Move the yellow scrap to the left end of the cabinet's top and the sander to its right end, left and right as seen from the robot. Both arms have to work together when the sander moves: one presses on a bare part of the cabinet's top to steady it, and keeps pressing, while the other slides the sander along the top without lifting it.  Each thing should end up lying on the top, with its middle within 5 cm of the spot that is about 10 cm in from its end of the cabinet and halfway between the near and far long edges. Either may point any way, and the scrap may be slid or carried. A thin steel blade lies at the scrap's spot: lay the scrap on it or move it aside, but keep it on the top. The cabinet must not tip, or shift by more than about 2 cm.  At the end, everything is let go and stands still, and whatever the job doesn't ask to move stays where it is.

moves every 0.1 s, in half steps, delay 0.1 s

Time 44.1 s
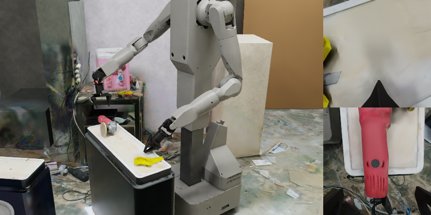C519 R400676767516595473414500449089e465585852 L478708660433574492486498599000e604620704 E500555

R505502503 L510486456494498506500
R503502502 L507484457492498504500
R502502504 L505486456492498504500
L502488461494498506500
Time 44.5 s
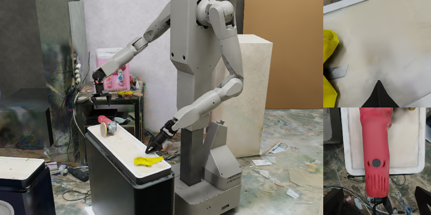C519 R401676768516595473414500449089e465585852 L480708657432573492486498599000e606620703 E500555

L498488463494498506500
L499486461492498504500
L502488458492496504500
L502488458492496504500
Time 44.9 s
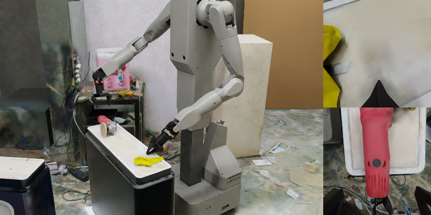C519 R401676768517595473414501449089e465585852 L481709657431572494487496599000e606620702 E500555

L502488458491496503500
L500488460492496502500
L500488460492496502500
L500488460492496502500
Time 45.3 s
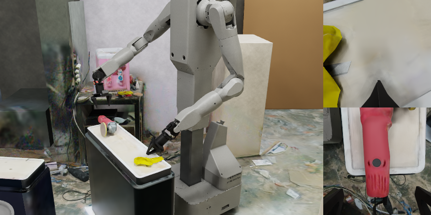C519 R401676768517595473414501449089e465585852 L481709657430571494488496599000e606619702 E500555

L500488460490496501500
L500490467493496500500
L499492483
L495492497
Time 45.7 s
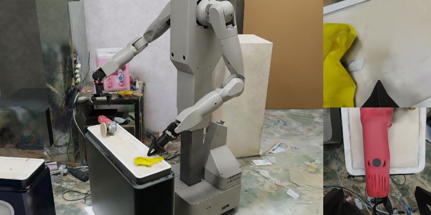C519 R401676768517595473414501449089e465585852 L483709652431571490485499599000e607619701 E500555

L493494503
L493494503
L495496504
L495496504
L496496502
L497498501
L499498502
hold
L499502490
L502506479
L502504472
L504502464
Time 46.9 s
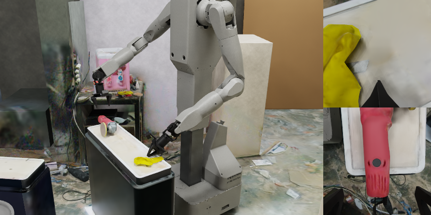C519 R401676768517595473414501449089e465585852 L482709650430571491486499599000e606619700 E500555

L508502462
L508502462
L507502464
L507502464
